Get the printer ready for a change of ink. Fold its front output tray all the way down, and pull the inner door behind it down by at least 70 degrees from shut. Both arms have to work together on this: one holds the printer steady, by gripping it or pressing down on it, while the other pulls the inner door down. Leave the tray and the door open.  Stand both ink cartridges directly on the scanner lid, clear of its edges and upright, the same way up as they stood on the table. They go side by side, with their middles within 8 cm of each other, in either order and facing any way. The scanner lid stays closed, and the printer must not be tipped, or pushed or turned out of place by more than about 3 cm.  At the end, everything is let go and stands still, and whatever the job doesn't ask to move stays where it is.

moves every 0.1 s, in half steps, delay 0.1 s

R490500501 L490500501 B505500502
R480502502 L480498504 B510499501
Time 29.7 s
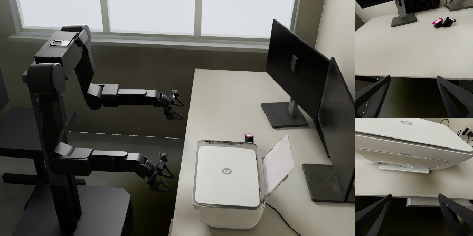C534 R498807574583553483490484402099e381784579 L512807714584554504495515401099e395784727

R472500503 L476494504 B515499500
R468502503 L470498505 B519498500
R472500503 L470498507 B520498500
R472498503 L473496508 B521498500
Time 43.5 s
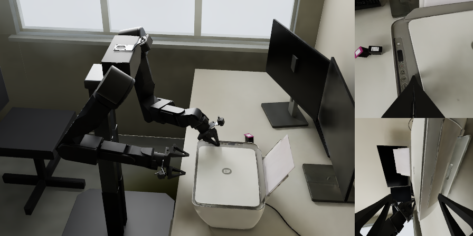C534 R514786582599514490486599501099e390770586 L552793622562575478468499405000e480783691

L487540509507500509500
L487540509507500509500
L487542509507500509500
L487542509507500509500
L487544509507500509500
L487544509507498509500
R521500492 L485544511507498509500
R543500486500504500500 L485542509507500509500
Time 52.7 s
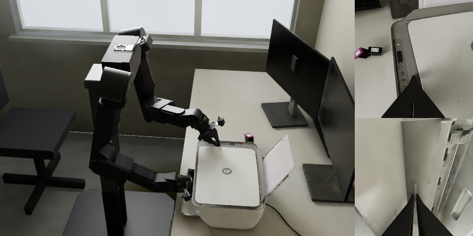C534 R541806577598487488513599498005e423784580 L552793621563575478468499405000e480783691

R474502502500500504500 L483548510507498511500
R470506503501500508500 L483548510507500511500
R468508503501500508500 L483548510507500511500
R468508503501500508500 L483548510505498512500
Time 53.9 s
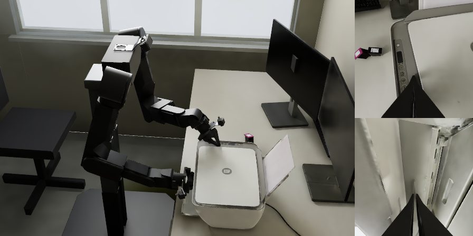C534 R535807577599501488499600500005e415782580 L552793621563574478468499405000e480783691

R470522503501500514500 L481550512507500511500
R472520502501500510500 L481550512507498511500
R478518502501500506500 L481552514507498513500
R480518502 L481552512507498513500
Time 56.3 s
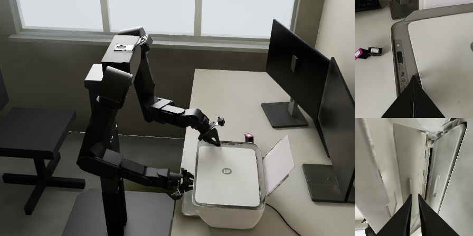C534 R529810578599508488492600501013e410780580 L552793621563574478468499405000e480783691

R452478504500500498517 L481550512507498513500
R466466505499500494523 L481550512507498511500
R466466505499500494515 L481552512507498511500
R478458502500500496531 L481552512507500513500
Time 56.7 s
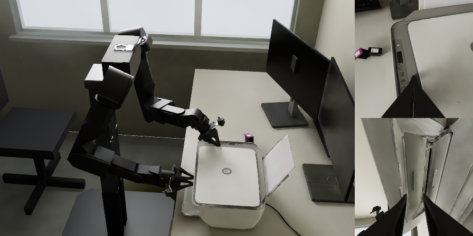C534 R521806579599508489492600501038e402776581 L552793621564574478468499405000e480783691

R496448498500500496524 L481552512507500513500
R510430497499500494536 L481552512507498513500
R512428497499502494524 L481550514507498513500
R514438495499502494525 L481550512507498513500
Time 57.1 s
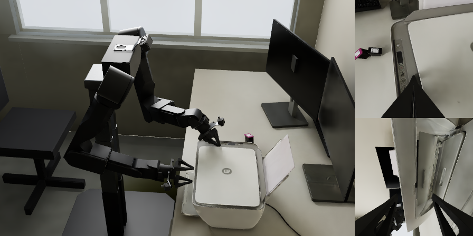C534 R521798580599507489493600501079e399775581 L552793621564574478468499405000e480783691

R519452492499500494514 L481548512507498513500
R531472491500500496508 L481548512507498513500
R543480488 L481548512507498511500
R551484488 L481548512507498511500
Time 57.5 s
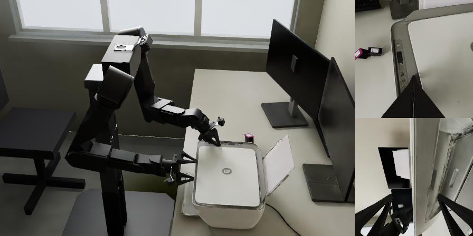C534 R525792580599506488494600501098e401776581 L552793621563574478468499405000e480783691

R547492488 L481550512507500511500
R545498488 L481550512507500511500
R545502488 L481552512507498513500
R523508492 L481552514507498513500
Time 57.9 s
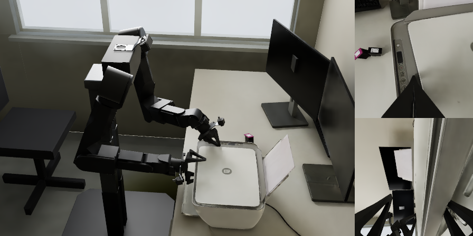C534 R534789579599505488496600501098e409779580 L552793621563574478468499405000e480783691

R501512494e503502506 L481552514507498511500
R484524497e487496509 L481552512507498511500
R478530496 L481552512507498513500
R474534500 L481552512507498513500
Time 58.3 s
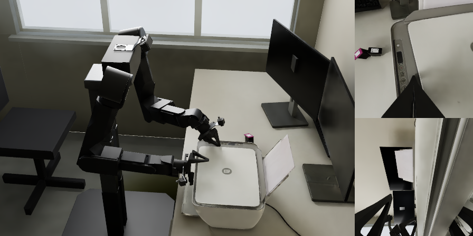C534 R535789578599502489498600500098e411780580 L552793621564574478468499405000e480783691

R474534500 L481552512507498513500
R474540502 L481552512507498513500
R472546502501502506500 L481552512507498513500
R474546502501502506500 L481552512507500513500
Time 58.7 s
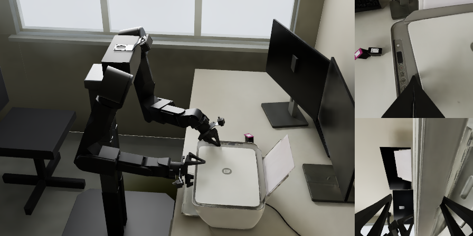C534 R532793578599502489498600500098e408779580 L552793621564574478468499405000e480783691

R480538502 L481552512507498513500
R484532501 L481550514507498511500
R488524501 L481550512507498513500
R488524503 L481550512507498513500
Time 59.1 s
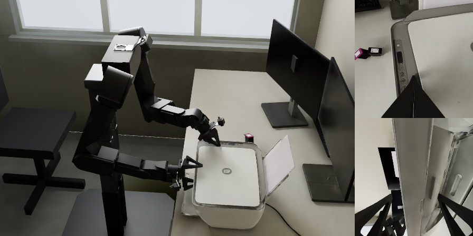C534 R529797578599503488497600500098e407779580 L552793621564574478468499405000e480783691

R490524503 L481550512507498511500
R488528503 L481550512507498511500
R488530503 L481550512507500513500
R490524503 L481550512507500513500
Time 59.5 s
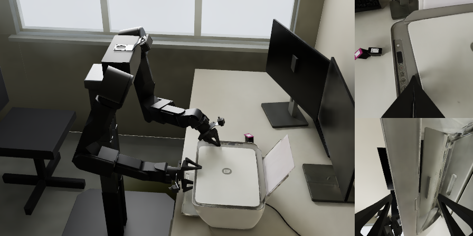C534 R529800578599503488497600500098e407779581 L552793621564574478468499405000e480783691

R492518503 L481548512507498513500
R492512503 L481548512507498513500
R494510503 L481548512507498511500
R494510503 L481548512507498511500
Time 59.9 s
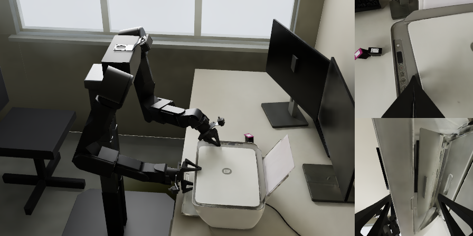C534 R528801578599504488496600500098e407779581 L552793621563574478468499405000e480783691

R494510503 L481550512507498511500
R496506500 L481550512507500511500
L481552512507500513500
L481552512507498513500
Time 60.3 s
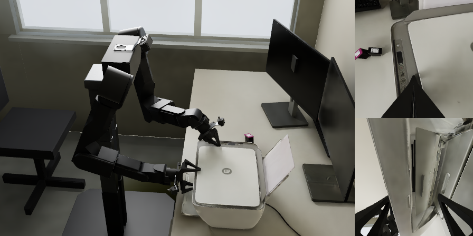C534 R528802578599505488495600500098e406779581 L552793621563574478468499405000e480783691

L481552512507498511500
R504482500 L481552512507498511500
R508464499 L481552512507498513500
R512440499 L479552512507498513500
R514430497499500492500 L481550512507498513500
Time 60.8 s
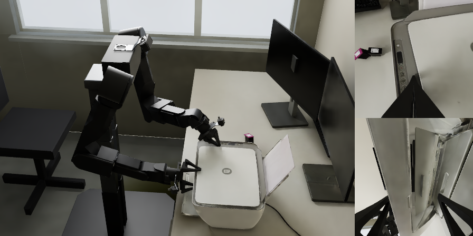C534 R528801578599507488493600501098e406778581 L552793621564574478468499405000e480783691

R514432497499500494500 L481550512507500513500
R514434497 L481550512507500513500
R520448494499500494500 L481550514507498513500
R526466494499500492500 L481550512507498513500
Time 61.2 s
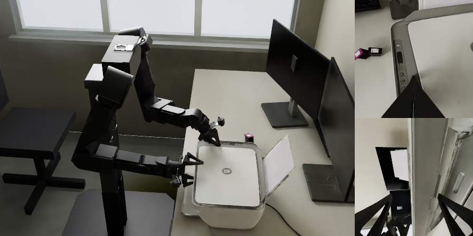C534 R530792579599507488493600501098e406779581 L553793621564574478468499405000e480783691

R532482493 L481550512507498513500
R536486493 L481548512507498513500
R532492493 L481548512507498513500
R528494494 L481548512507498511500
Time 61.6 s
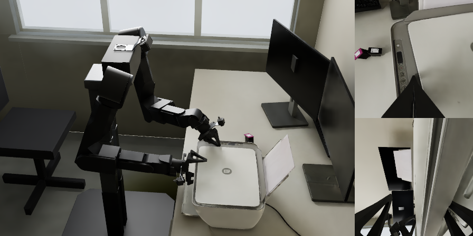C534 R534790578599505488495600500098e409780581 L553793621564574478468499405000e480783691

R522494494 L481550512507498511500
R514498497 L481550512507498513500
R506506497 L481552512507500513500
R504508498 L481552512507500511500
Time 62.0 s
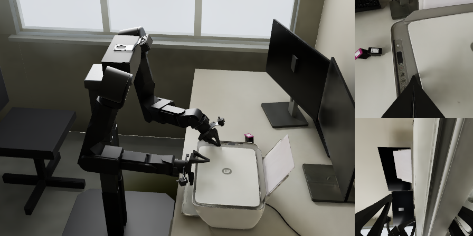C534 R536790578599504488496600500098e412781581 L553793621563574478468499405000e480783691

R502512498 L481552512507498511500
R500516498 L481552514507498513500
R500518498 L479552514507498513500
R502516498 L481552512507498513500
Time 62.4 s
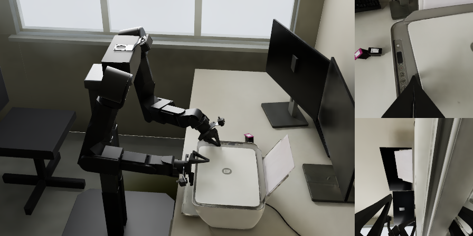C534 R536790578599502488498600500098e412781581 L553793621564574478468499405000e480783691

R502516498 L479552512507498513500
R502516498 L479552512507498513500
R502516498 L479552512507498513500
R502516498 L479552512507498513500
R502516498 L479552512507498513500
R502516498 L479552512507500513500
R502516498 L479552512507500513500
R502516498 L481552514507498513500
R502516498 L481550514507498513500
R496522498 L481550512507498513500
R492530499 L481550514507498513500
R486536499 L481550512507498513500
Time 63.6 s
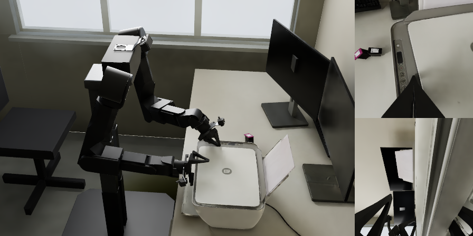C534 R536790578599501488499600500098e412781581 L553793621564574478468499405000e480783691

R480542500501500508500 L481550514507498513500
R476546500501500510500 L481550512507498513500
R474550502501500510500 L479550512507498513500
R476554502501500510500 L481548512507498511500
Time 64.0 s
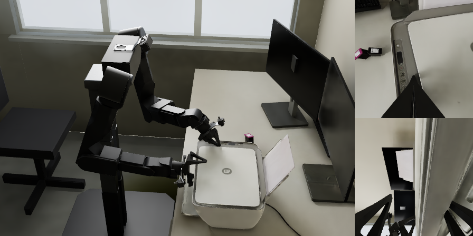C534 R534791578599499488501600500098e410780581 L553793621564574478468499405000e480783691

R476556502503500510500 L481548512507498511500
R482552502503500512500 L479550512507498513500
R484552501501500514500 L479550512507500513500
R486552501501500512500 L479552512507500513500
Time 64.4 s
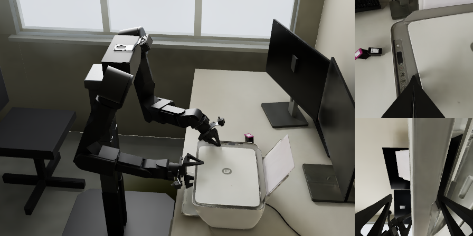C534 R531793578599499488501600500098e407779581 L553793621564574478468499405000e480783691

R486550501503500510500 L481552512507498513500
R490542501503500508500 L481552514507498513500
R492526503 L479554512507498513500
R492518503 L479554512507498513500
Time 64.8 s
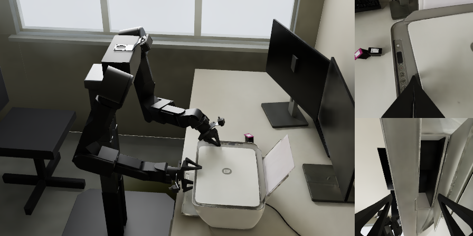C534 R529799578599503488497600500098e407779581 L553793621564574478468499405000e480783691

R490520503 L479554512507498513500
R492518505 L479554512507498513500
R494514505 L479554512507498513500
R498508504 L479554512507500513500
